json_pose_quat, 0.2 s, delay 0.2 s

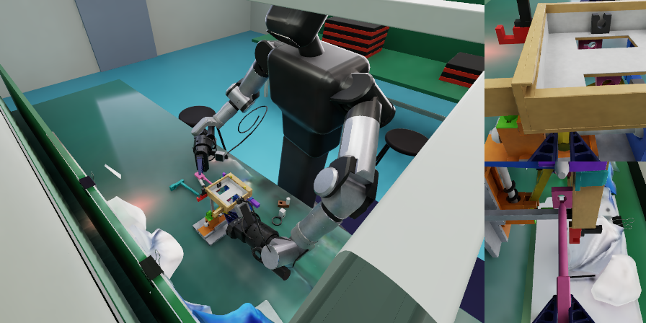R 393 -140 125, 39 92 -1, 0 1 100, 10. L 384 72 95, 17 -96 -22, -98 -17 -1, 11. Camera 644 618 871, -39 -65 -65, -86 51 0
{"right": {"position": [0.393, -0.140, 0.125], "rotation": [0.143, 0.140, 0.695, 0.690], "gripper": 0.010}, "left": {"position": [0.384, 0.072, 0.095], "rotation": [0.397, 0.596, -0.506, 0.482], "gripper": 0.011}}

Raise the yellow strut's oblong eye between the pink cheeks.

{"right": {"position": [0.393, -0.139, 0.125], "gripper": 0.000}, "left": {"position": [0.388, 0.072, 0.099], "rotation": [0.437, 0.622, -0.472, 0.446], "gripper": 0.000}}
